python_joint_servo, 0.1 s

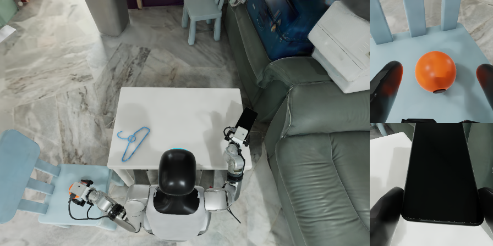R joints -29 -30 -22 -27 57 65 -50, 348 -289 529, 83 -42 -37, -45 -89 0, 75. L joints 8 4 65 -19 -31 40 15, 59 474 412, 27 84 -48, 95 -31 -1, 78. Camera -141 -17 1464, 49 0 -87, 5 -100 2
right.servo_j([-0.501, -0.525, -0.389, -0.473, 0.988, 1.133, -0.879])
right.gripper.move(0.075)
left.servo_j([0.138, 0.071, 1.139, -0.339, -0.541, 0.707, 0.263])
left.gripper.move(0.078)

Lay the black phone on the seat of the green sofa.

right.servo_j([-0.374, -0.574, -0.567, -0.496, 0.994, 1.110, -0.869])
right.gripper.move(0.033)
